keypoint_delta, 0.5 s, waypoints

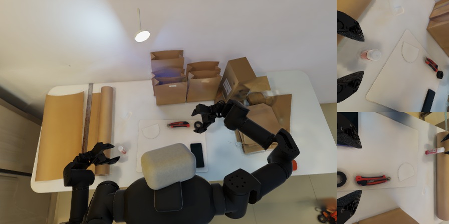R 127 1154 411, -58 82 -3, -6 0 100, 92. L -339 1219 252, 53 77 36, 56 0 -83, 70. Camera 1317, -2 92 39, 100 2 0

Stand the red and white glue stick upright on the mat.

R500500500 L523539519500500500501500500
